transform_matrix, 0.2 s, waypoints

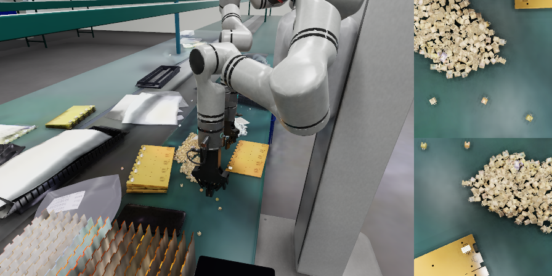R 197 63 48, 2 7 -100, 90 -44 -1, 16. L 186 311 51, 0 1 -100, -100 6 0, 4. Camera 66 803 479, 22 -85 -48, -97 -25 0
right matrix: 0.442 0.897 0.020 0.197 0.894 -0.442 0.067 0.063 0.069 -0.012 -0.998 0.048; gripper: 0.016
left matrix: -0.059 -0.998 -0.002 0.186 -0.998 0.059 0.009 0.311 -0.009 0.003 -1.000 0.051; gripper: 0.004

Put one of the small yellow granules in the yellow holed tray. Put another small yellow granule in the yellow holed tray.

right matrix: 0.664 0.748 0.023 0.226 0.746 -0.664 0.050 0.007 0.052 -0.016 -0.998 0.048; gripper: 0.017
left matrix: -0.025 -1.000 0.000 0.182 -1.000 0.025 0.001 0.250 -0.001 0.000 -1.000 0.051; gripper: 0.000
